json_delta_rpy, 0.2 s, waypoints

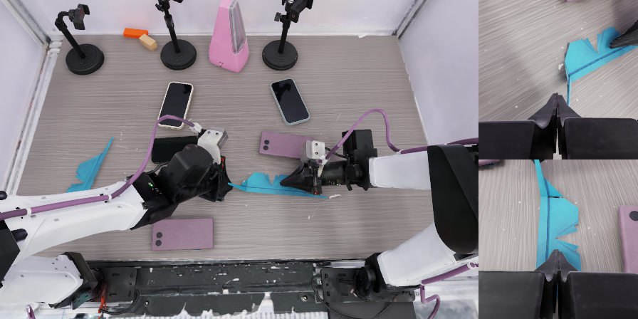R 238 -140 22, 4 95 -32, 99 -7 -8, 0. L 224 5 49, 47 -57 -67, -38 -82 43, 0. Camera 15 -13 709, 38 -1 -92, 0 -100 1

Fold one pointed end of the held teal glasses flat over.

{"right": {"position": {"x": 0.1, "y": -1.9, "z": -2.9}, "rotation": {"roll": -1.3, "pitch": -0.4, "yaw": 0.0}}, "left": {"position": {"x": 1.3, "y": -30.0, "z": -2.4}, "rotation": {"roll": 1.2, "pitch": 1.6, "yaw": 1.0}}}
